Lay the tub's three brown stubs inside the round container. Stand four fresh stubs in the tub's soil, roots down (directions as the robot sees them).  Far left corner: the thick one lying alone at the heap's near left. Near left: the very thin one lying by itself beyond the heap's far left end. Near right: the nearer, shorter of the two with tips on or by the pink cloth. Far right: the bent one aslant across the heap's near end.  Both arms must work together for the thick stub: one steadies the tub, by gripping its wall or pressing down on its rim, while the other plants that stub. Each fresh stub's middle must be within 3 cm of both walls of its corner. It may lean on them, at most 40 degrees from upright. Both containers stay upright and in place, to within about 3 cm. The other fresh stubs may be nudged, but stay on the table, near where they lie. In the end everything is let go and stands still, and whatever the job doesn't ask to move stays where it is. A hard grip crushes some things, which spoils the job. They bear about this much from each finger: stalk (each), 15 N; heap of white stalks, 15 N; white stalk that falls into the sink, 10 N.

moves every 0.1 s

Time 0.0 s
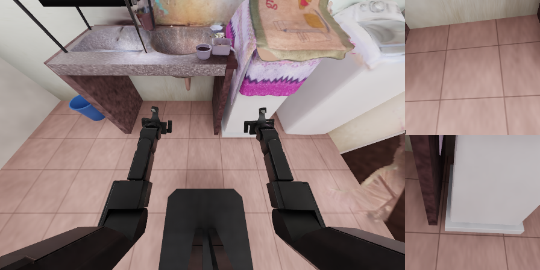C559 R577632345511554584599484498099e582606227 L443632347493555583599516498099e433607230

R500484498496494497460 L505487496500508499460
R499471495491488495460 L507475492500516498460
R506451496494486493460 L505462485502517500460
R507446496496486492460 L508461480502517501460
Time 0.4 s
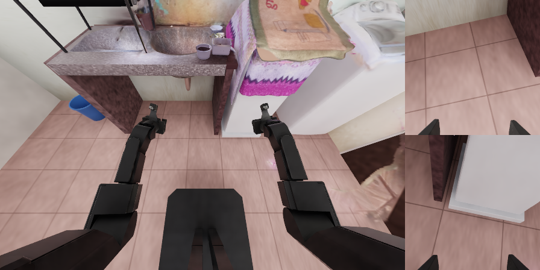C559 R578625341502567575596479516040e590603228 L448623343513556582597512477041e426604227

R502447493496486493472 L522460474502518498460
R502450488494486494489 L525459471501517499473
R504449486494485493500 L526459469502516500491
R506447485495486492500 L530460469503516499500
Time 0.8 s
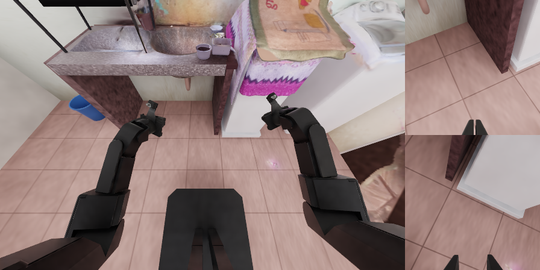C559 R579609334493577563589476540020e604596232 L459608331534555576588508454001e419602223

R506448483495486492500 L532463466501516499500
R504450481495485493500 L532464466501516499500
R507452480494486492500e548456514 L533463466502516499500
R507453479494486492500e555444514 L533465465502515499500
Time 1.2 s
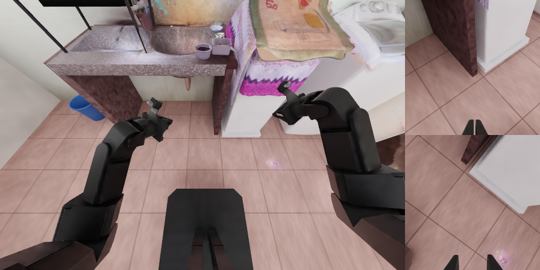C559 R580591325487585551576476560020e619582237 L472594318552554566577505436001e416600222

R509455477493485490500 L534466464502516498500
R505458477493485491500 L534467463501516498500
R505462476492485490500e545413510 L533467465501516499500
R507464475492485490500e535415507 L535464466502517498500
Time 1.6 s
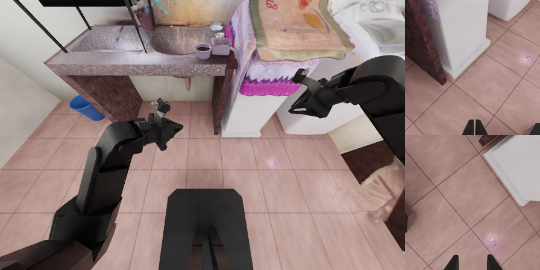C559 R582575316486592536559479578020e639552241 L486582302568553552560501420001e414599225

R508468476491485490500 L533464468503518498500
R505471478491485492500 L532466467503519498500
R504475481491486492500 L527472471502519498500e484486535
R507477482491487491500e504436504 L524476475502520498500e480481538
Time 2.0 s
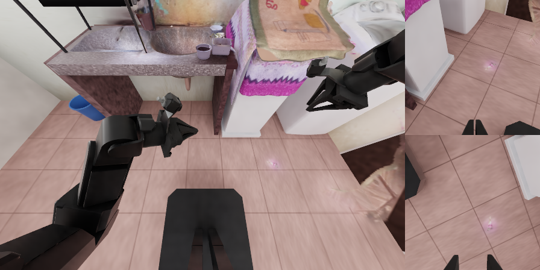C559 R583564307489597520538486591020e645526243 L499570289582548532536500407001e413597235

R507483487492489493500 L512489484502516501500
R507490492494493495500 L507494493501511500500
R505497494494496497500 L504498496499508500500e485485516
R505495496495497497500 L502500500499507501500e482482518
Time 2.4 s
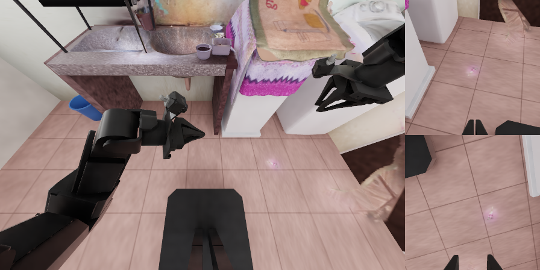C559 R584560303494599511525491596020e644512245 L502566285587545518520502402001e408593243

R505494499497498497500 L499503501499506502500
R505495498494494496500 L500503503
R503495496491490495500 L499504502
R503494502495494495500 L499503502e492492505
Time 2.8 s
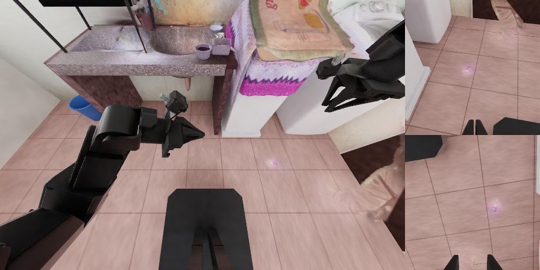C559 R586558301499600503515497599020e643503247 L503565284588545515516501401001e406590246

R499498503497498498500 L499503502e492492505
L497504503500500503500
L499501503
hold
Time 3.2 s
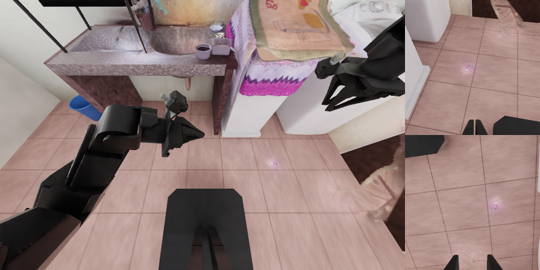C559 R586558301499600501514499599020e642501248 L502566285587546515516501401001e404589247

hold
hold
hold
hold
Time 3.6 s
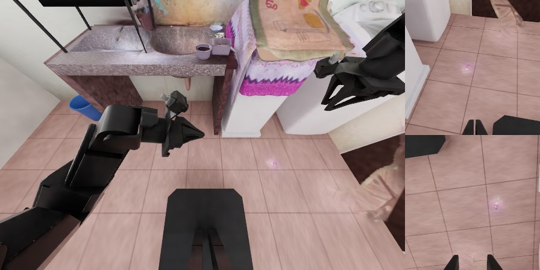C559 R585558301499600501514499599020e642501249 L502566285587547515516501401001e404588247

hold
B505500502
B510500504
B515500505
B519499505
B521499505
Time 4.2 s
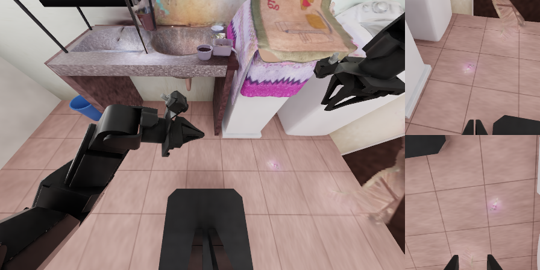C560 R584559306499600501513500599020e641503254 L501568288587547516517501402001e403590249

B521499505
B521499505
B520499505
B520499505
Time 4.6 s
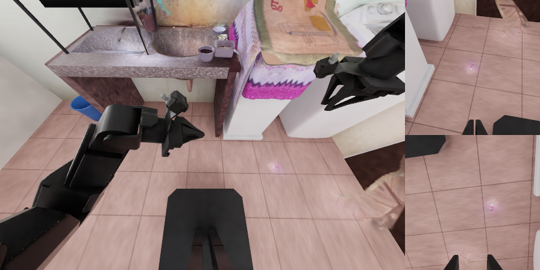C559 R583558308499600501513500599020e640501256 L501567290587547516517501401001e402589252

B520499505
B520498505
B521498504
B521498504
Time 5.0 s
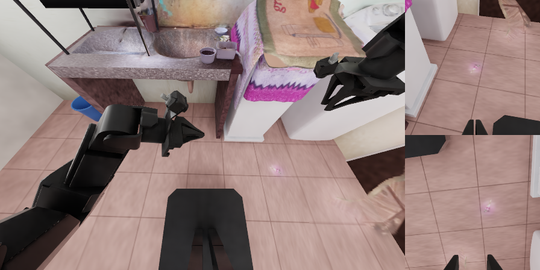C560 R582560308499600501512500599020e640504257 L500569290587547517518501402001e402591250

B521498505
B521499505
B520499505
B520499505
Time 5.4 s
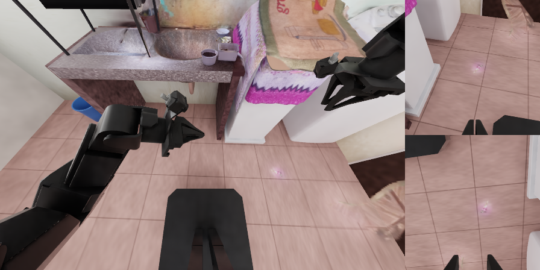C560 R583559306499600501512500599020e641502256 L501567288587547517518501402001e403589248

B520499505
B520499505
B520499505
B520499505
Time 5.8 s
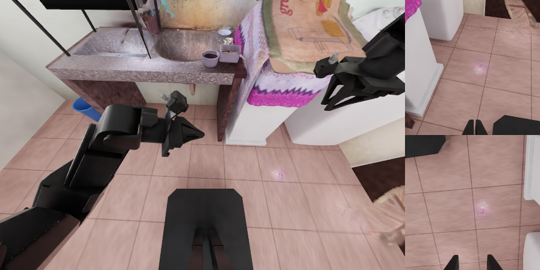C560 R584558305499600501513500599020e641502253 L501567287587547516517501401001e403589248

B521499505
B521499505
B521499505
B520499505
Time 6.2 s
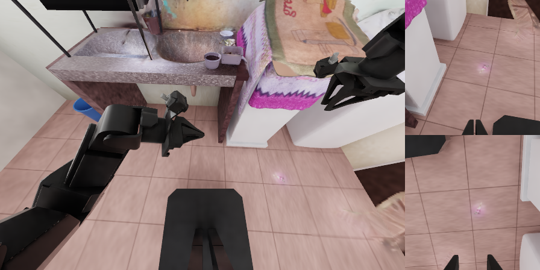C560 R583557304499600501513500599020e640501253 L500566287587547516517501402001e402588248

B520499505
B520499505
B520499504
B520499504
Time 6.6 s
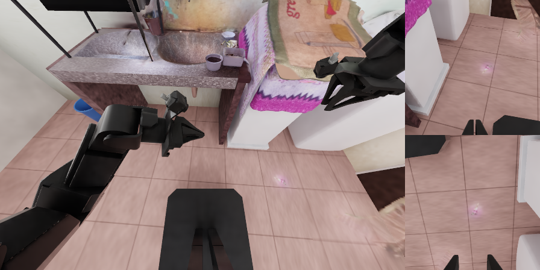C560 R584556307499600501513500599020e641500256 L501565289587547516518501402001e403587250

B521499505
B521499505
B521499505
B521499505
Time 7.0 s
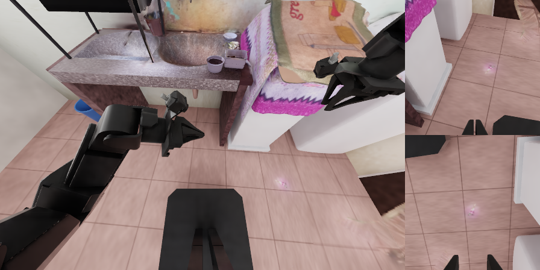C561 R584558304499600501512500599020e641502253 L501567286587547516518501402001e403589247

B520500505
B520500505
B520500505
B520500505
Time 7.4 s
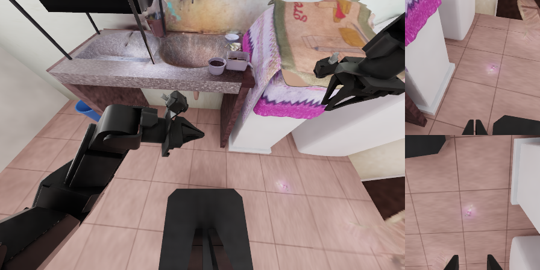C560 R583555309499600501513500599020e641499258 L501564292587547516517501402001e403586252

B521500505
B521500505
B521500505
B521500505
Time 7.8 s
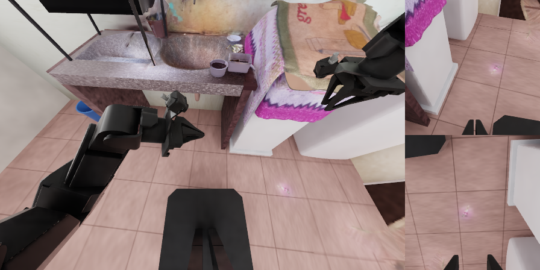C560 R581556300499600501513500599020e638500249 L498565283587547516517501401001e400587245

B520500505
B520500504
B520500505
B520500505
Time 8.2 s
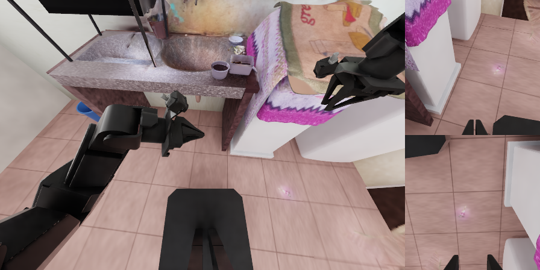C560 R580554308499600501514500599020e637498256 L498563291587547515517501401001e399585253

B521500505
B521500505
B521500505
B521500505
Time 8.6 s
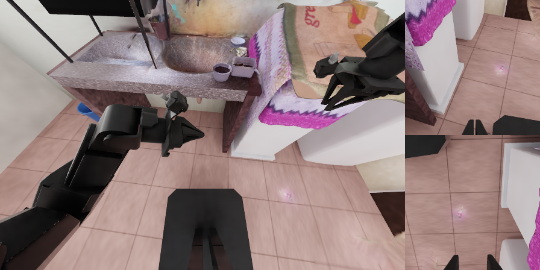C560 R582557304499600501513500599020e639501253 L499566287587547516517501402001e401588247

B520500505
B520500505
B520500504
B520500505
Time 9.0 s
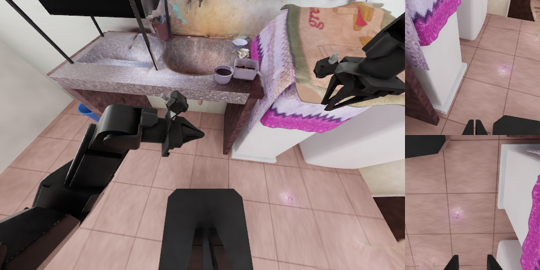C560 R583557307499600501513500599020e640501256 L501566290587547516517501402001e402588251

B520500505
B521500505
B521500505
B521500505
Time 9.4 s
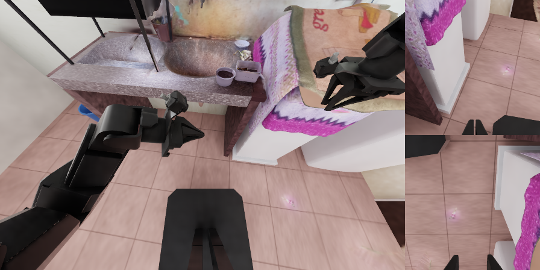C560 R582558305499600501513500599020e639502254 L499567287587547516517501402001e401589248

B521500505
B521500505
B520501505
B520501505
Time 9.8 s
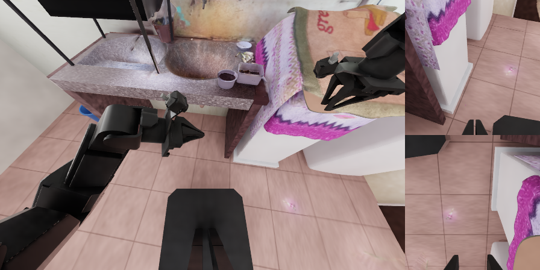C558 R583555309499600501512500599020e641499259 L500564291587547517519501402001e403586251

B520500505
B520500505
B521500505
B521500504
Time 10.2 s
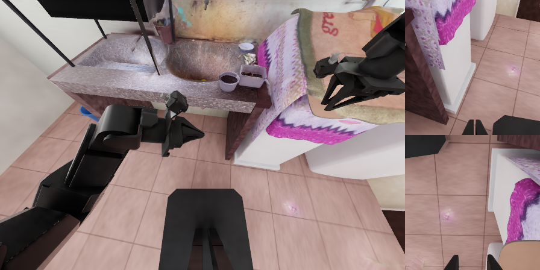C560 R586555310499600501513500599020e643499259 L503564293587547516517501401001e405586254

B521500504
B521500505
B520500505
B520500505
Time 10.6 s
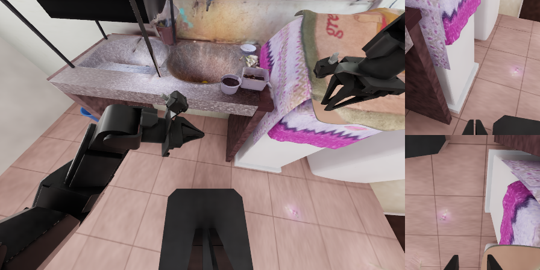C560 R583557306499600501514500599020e640500254 L500565290587547515516501401001e402587252

B520500505
B520500505
B521500505
B521500505
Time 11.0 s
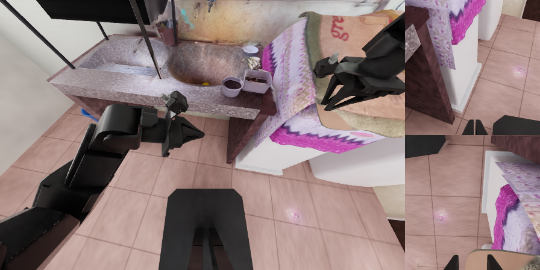C560 R578558304499600501514500599020e635501252 L495566287587547515516501401001e397588249

B521500505
B521500505
B521500505
B520500505
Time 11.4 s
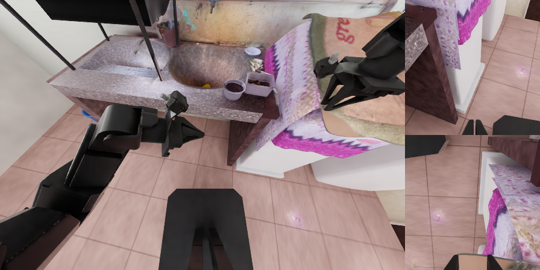C560 R583559306499600501512500599020e641502255 L501567288587547516518501402001e403589248

B520500505
B520500505
B520500505
B521500505
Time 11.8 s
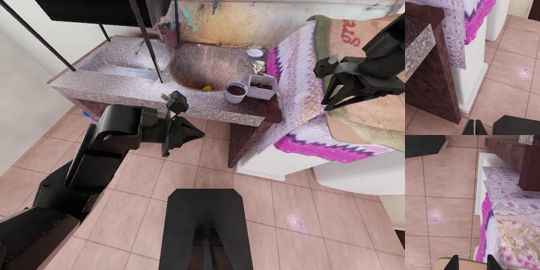C560 R583557306499600501513500599020e640501255 L500566289587547515517501401001e402588251

B521500505
B521500505
B521500505
B521500505
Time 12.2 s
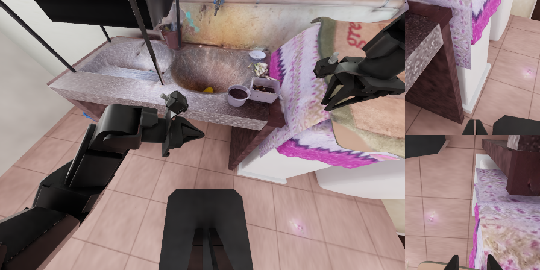C560 R586558303499600501513500599020e643501251 L503567285587547516517501401001e405589247

B521500505
B520500504
B520500505
B520500505
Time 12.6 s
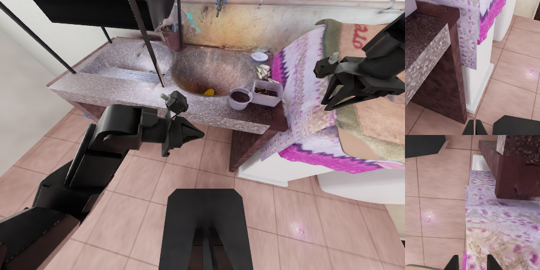C560 R582561307499600501513500599020e639505256 L499570290587547516517501402001e401592251

B520500505
B521500505
B521500505
B521500505
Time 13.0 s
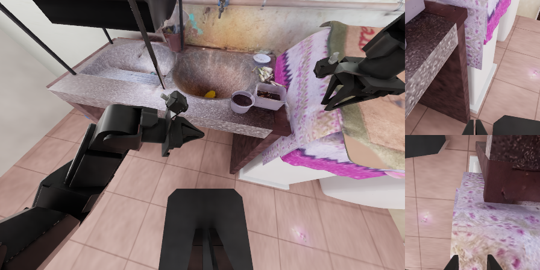C560 R584557305499600501513500599020e641501254 L501566287587547516518501402001e404588248

B521500505
B521500505
B520500505
B520500505
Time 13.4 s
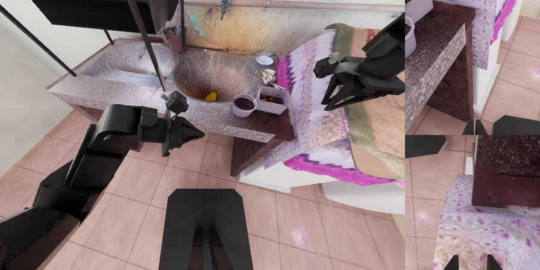C559 R583556306499600501512500599020e641500255 L501565288587547516518501402001e403587248

B520500504
B520500505
B521500505
B521500505
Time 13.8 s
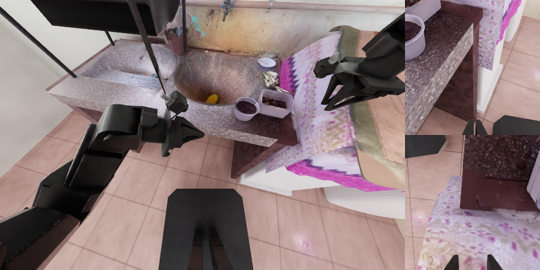C560 R584558305499600501514500599020e640502254 L501567288587547515517501401001e402589250

B521500505
B521500505
B521500505
B521500505
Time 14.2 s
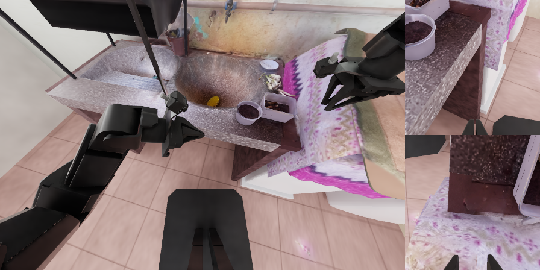C559 R583558304499600501513500599020e639502253 L500567287587547515517501401001e401589249

B520500504
B520500504
B520500505
B520500505
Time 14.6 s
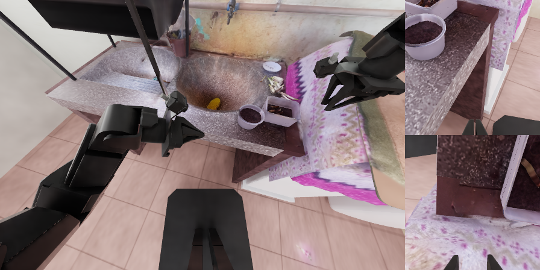C559 R588557309499600501513500599020e644500257 L505565292587547516517501401001e407587253

B521500505
B521500505
B521500505
B521500505
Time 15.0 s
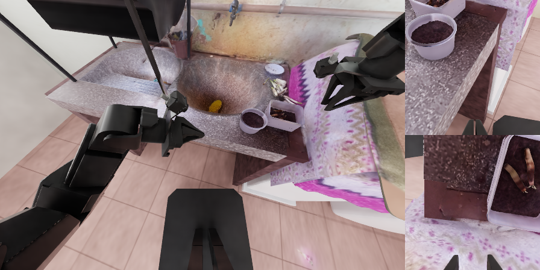C559 R584556306499600501513500599020e640500255 L501565289587547516517501401001e403587250

B521500505
B521500505
B520500505
B520500505
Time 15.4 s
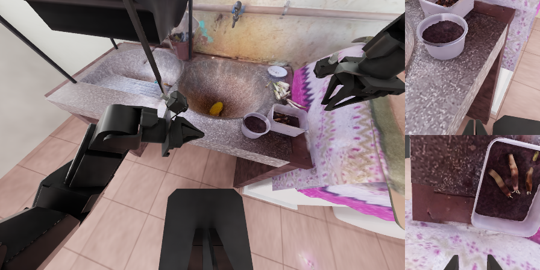C561 R581553309499600501512500599020e639496259 L499562291587547517518501402001e401584251

B520500505
B520500505
B521500505
B521500505
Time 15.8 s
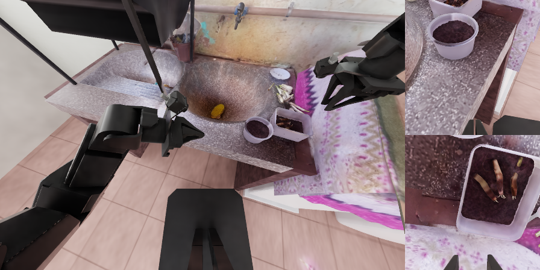C560 R584558305499600501513500599020e641501253 L502567288587547516517501401001e403589249

B521500505
B521499505
B521499504
B521499505
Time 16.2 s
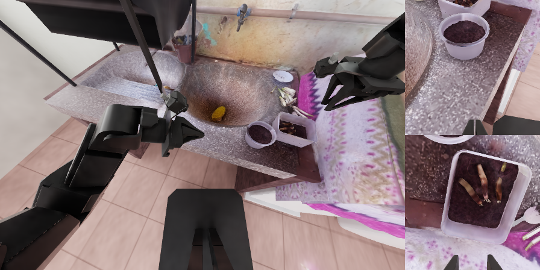C561 R583558306499600501512500599020e641502255 L501567288587547517518501402001e403589249

B516500503
B511500502
B506501501
hold
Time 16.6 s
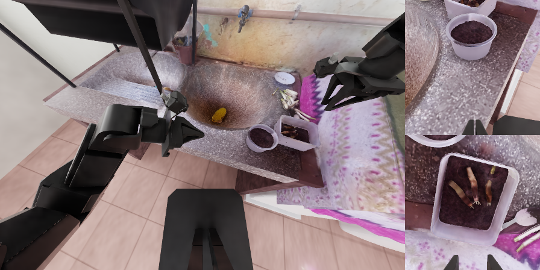C560 R583556304499600501513500599020e640499254 L500564287587547516518501402001e402586248

hold
hold
R497514500500496500500
R493529501500492499500
R493529498498493499500
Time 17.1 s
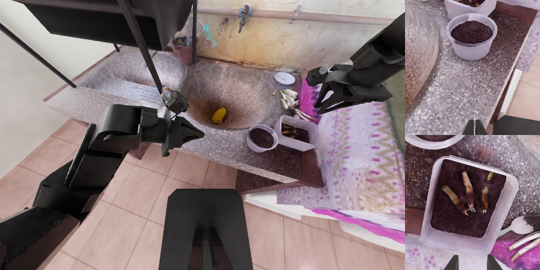C560 R582562305500600502507498600020e639500256 L500564287587547516518501402001e402586248

R492528497498493500500e493497516
R494527500500493500500e493496514
R495524499499493498500
R495513501500496499500
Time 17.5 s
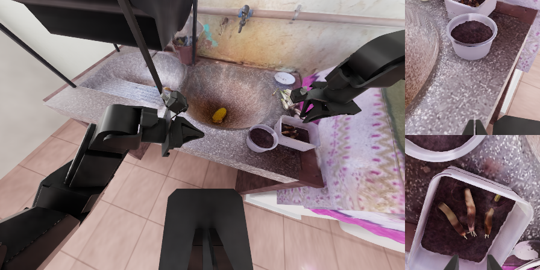C560 R580572305500600502498498600020e637501260 L500564287587547516518501402001e402586248

R496514498498497500500
R497514500499496500500
R497514500499496499500
R497512501500497500500e495498509
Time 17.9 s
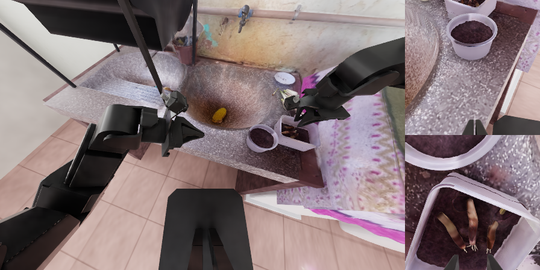C560 R578577305500600501494499600020e636502263 L500564287587547516518501402001e402586248

R497510501500497500500e496497508
R500507501
R498504504501498499500
R498506502500498500500
